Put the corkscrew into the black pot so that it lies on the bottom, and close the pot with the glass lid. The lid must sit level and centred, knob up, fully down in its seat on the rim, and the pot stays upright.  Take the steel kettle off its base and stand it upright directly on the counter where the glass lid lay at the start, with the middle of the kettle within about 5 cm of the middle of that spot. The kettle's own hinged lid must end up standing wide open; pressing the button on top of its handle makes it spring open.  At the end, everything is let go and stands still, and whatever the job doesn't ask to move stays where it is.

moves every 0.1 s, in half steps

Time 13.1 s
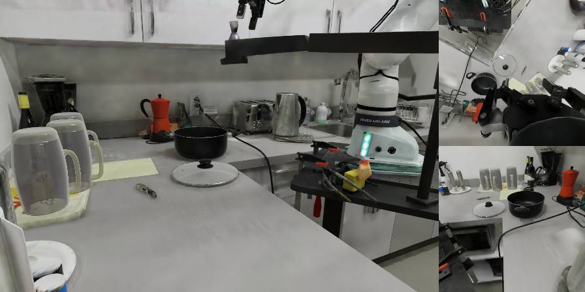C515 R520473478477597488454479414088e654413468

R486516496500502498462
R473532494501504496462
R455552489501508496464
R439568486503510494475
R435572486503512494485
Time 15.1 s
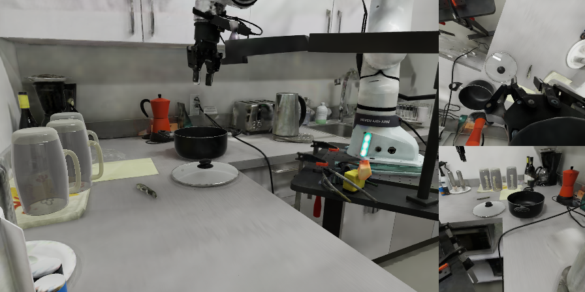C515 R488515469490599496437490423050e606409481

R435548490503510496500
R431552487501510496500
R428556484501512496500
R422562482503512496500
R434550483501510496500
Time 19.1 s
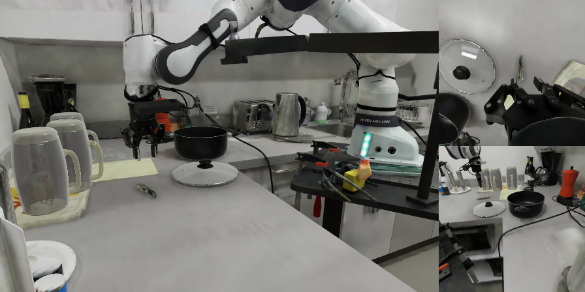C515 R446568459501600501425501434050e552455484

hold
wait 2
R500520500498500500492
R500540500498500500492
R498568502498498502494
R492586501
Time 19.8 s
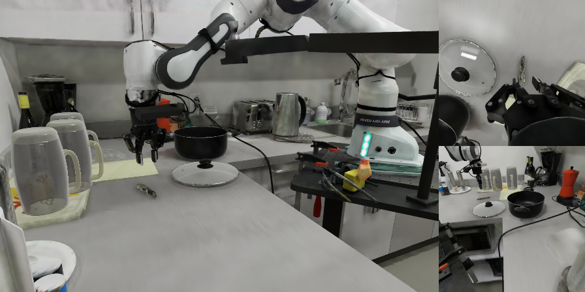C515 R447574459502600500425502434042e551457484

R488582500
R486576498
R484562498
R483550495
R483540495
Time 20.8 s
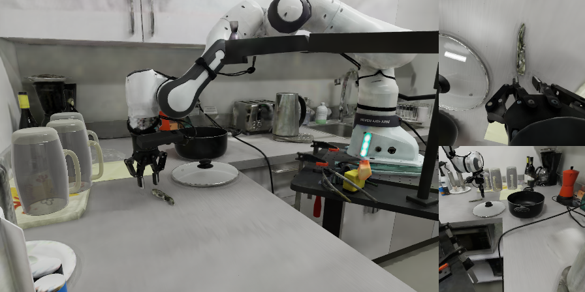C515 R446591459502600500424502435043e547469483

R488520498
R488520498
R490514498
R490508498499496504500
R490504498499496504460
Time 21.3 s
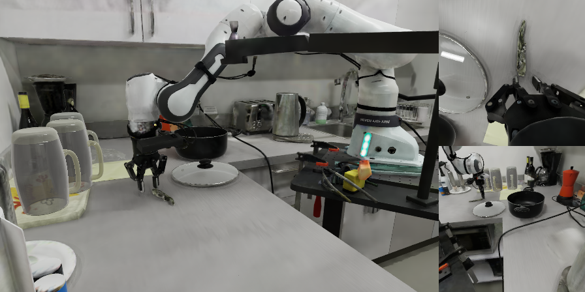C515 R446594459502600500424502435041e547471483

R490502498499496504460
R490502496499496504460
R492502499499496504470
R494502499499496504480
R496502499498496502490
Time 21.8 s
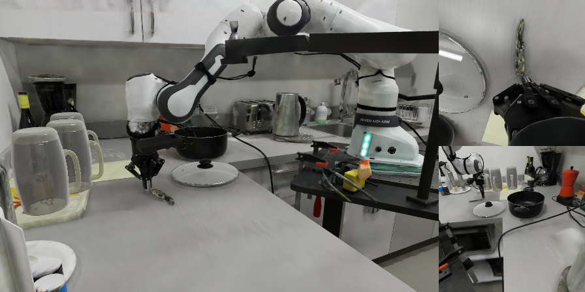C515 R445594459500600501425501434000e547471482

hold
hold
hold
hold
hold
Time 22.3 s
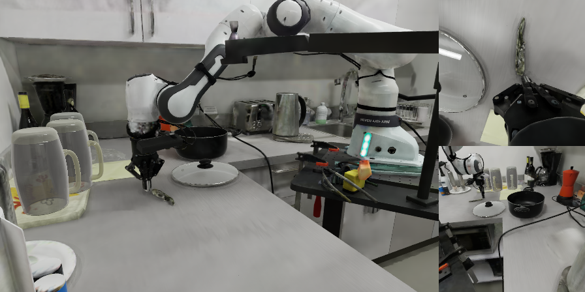C515 R445594459500600500426500433000e547472483

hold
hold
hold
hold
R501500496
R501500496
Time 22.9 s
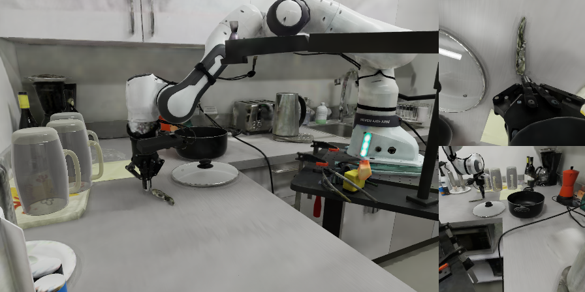C515 R445594460500600500426500433000e547472483

R501500496
hold
R505478493500502500540
R511456492500502500540
R529442480500502500540
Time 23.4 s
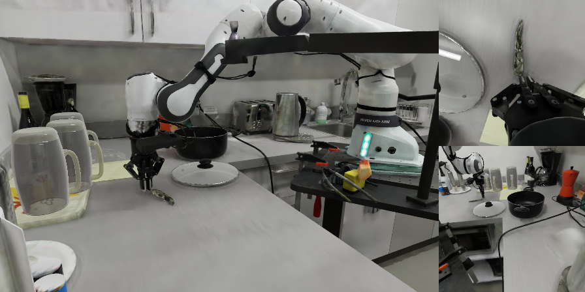C515 R444593458500600499426499433017e547470483

R551432472502502500536
R577446462502504498527
R591464460505506497517
R582480470505506497508
R574498479506506499500
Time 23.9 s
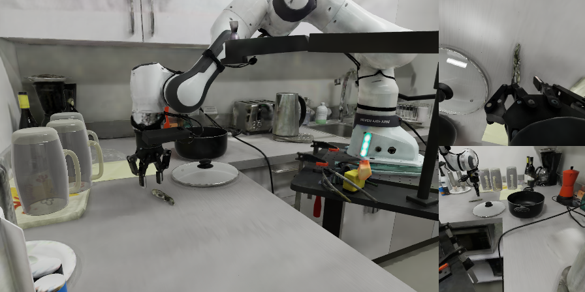C515 R452587450500600498427498432048e550462481

R565506486506508499500
R556508495506508501500
R544512501506506501500
R533510507508506501500
R526510512508506501500
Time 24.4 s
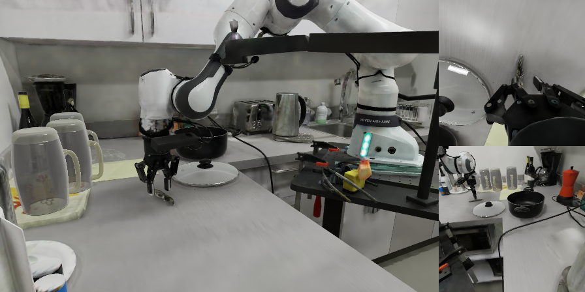C515 R458591446501600497426498433048e550460480

R520506513508506501500
R516508513508506501500
R515510510508506501500
R513514510508506501500
R511516508506506503500
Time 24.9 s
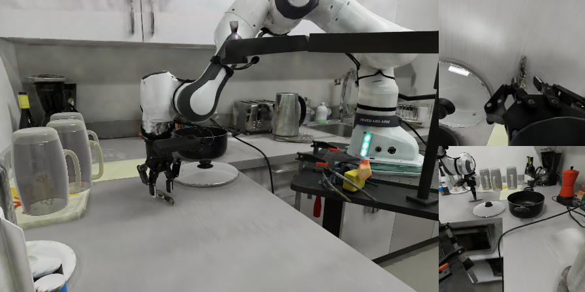C515 R459593447501600497426499433048e550460480

R509514507506504503500
R509510507506504503500
R509504509506504501460
R509502509508504501460
R507500509508504501460
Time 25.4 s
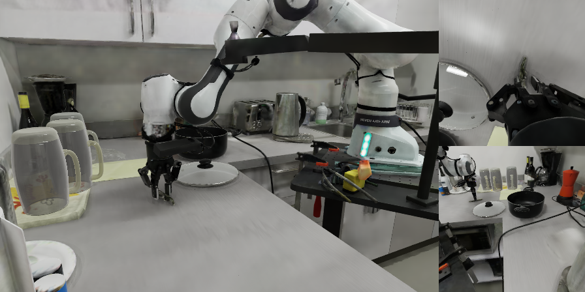C515 R459594447501600497426499433031e550461480

R507500509508504501464
R507498507506504501474
R507498505504502501481
R507498507504502501481
R507498507504502501481
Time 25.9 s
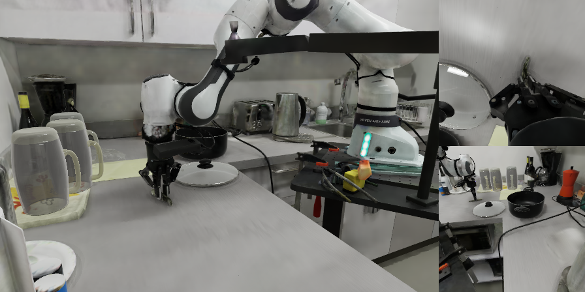C515 R459594447501600499425500434019e550461479

R507498507
R507498505
R505500505
R504498503
hold
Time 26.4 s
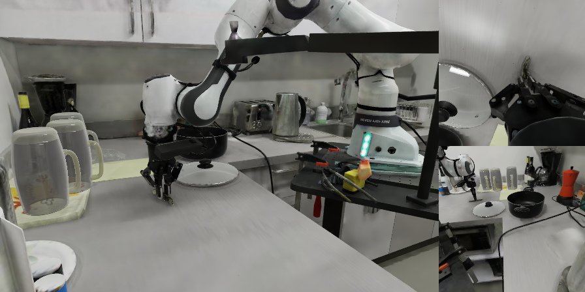C515 R460595448500600500424501435019e550460479

hold
hold
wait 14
R499476504
R501452506
R507418533500492500490
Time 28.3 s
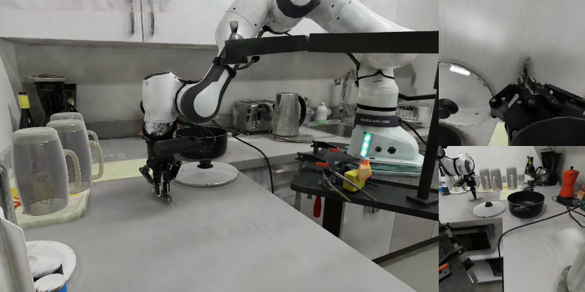C515 R459591448499600500424500435019e551458480

R517392559500486498490
R528378590499478496490
R536376607499476496490
R542380616499472496490
R546388617499472496490
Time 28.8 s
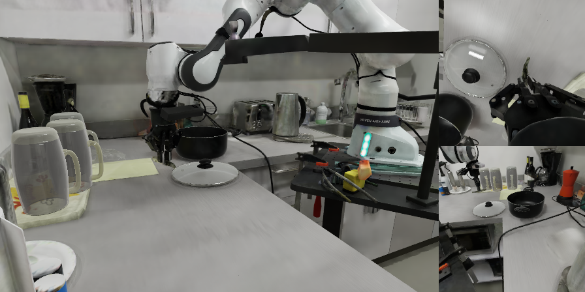C515 R459570465499600501432500426019e559444488

R546412606499472496490
R544432594499476496490
R539448585497476495490
R532468556496482497490
R527478559496482497490
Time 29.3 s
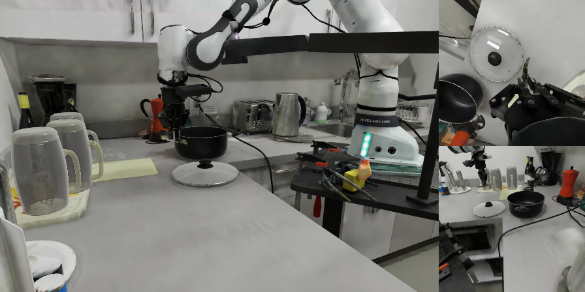C515 R464559483499600501442501418019e567434495

R526484565496482497490
R526484579496480497490
R520486564496484499490
R519488570496486499490
R519492570498484500490
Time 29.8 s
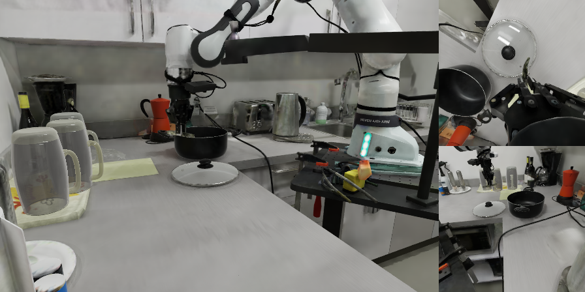C515 R468557497500600501449501414019e571432500

R518494578498482500490
R514494563496484499490
R513496569496484501490
R515496573496484501490
R515496581498482502490
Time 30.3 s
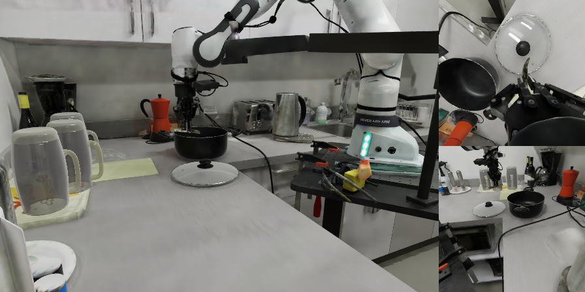C515 R471557511501600501457501410019e573431504

R512494565498486502490
R511494569498484502490
R511494573498484502490
R513494583498482502490
R509496570498484502490
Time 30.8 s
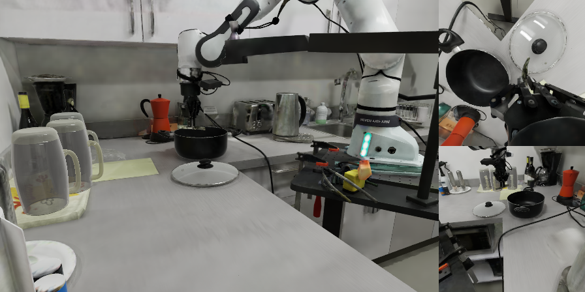C515 R475557525501600501464501407019e575431509

R507496574498484502490
R506496578497484504490
R504496588497482504490
R499496573497486504490
R498496579497484504490
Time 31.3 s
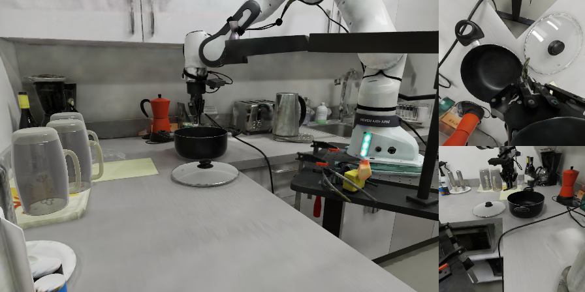C515 R479556539501600501472502404019e578431514

R495500582496484501490
R496502590496482501490
R494506576496486501490
R494522576496484501490
R494536576496482501490
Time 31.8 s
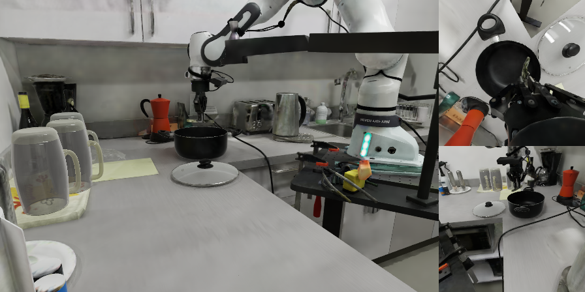C515 R481556553500600501480501402019e579433518

R493548584496480501490
R489542567496484501490
R485560554498490502490
R482578540498494502490
R479596533
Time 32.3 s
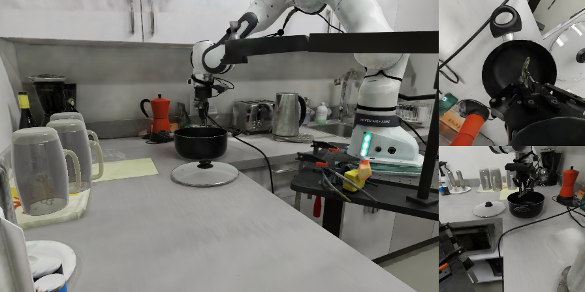C515 R484564562501600499485499401019e578438524

R477582529500494502490
R476588525502494502490
R474588522504494503490
R473588520503494505490
R475578518504496503490
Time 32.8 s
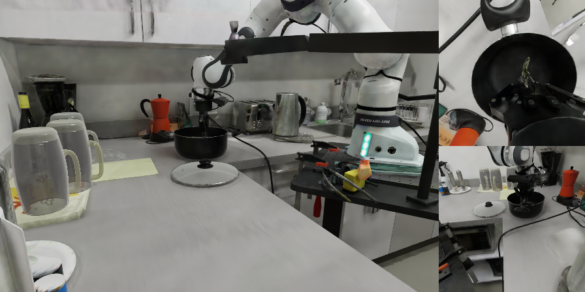C515 R484579563501600498486498401019e573446527

R477570519504496503490
R477560519506496503490
R477552519506496503490
R479548519506496503490
R479538519
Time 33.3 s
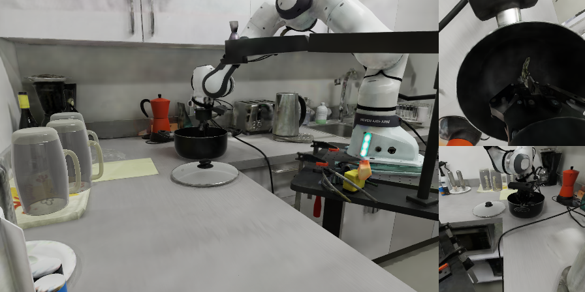C515 R483587563501600498487498401019e571452529

R481534519
R481532519
R481532517
R481534517
R481534517
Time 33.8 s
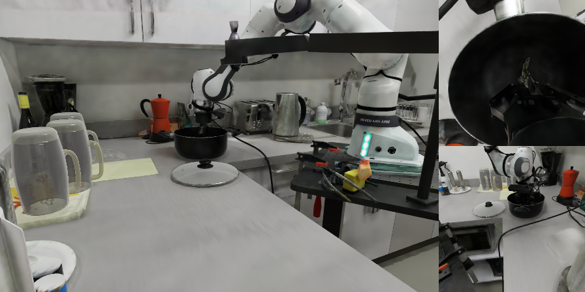C515 R483590563501600498487498401019e570454529

R481530517
R481524517
R483520518504498503523
R483516518504498503523
R483514518504498503523
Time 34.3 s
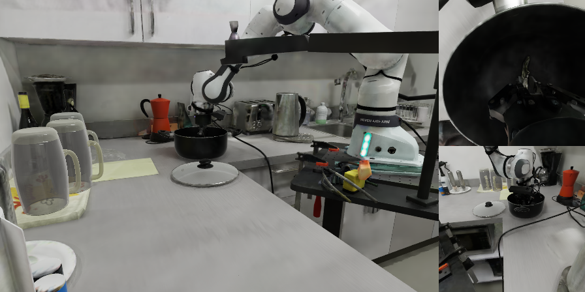C515 R482592564501600498487498401032e569456530

R486514514504498503515
R491514509502498500505
R495510503
R498504500
hold
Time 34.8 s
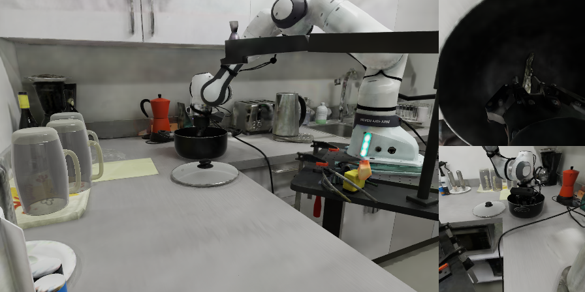C515 R480594565500600500487500401042e568458530

R502496500
R504496501
R504496499
R504496499
R505496497
R505496497
R505496497
R505496497
R505496497
R505496497
R505496497
R504496499
R504496499
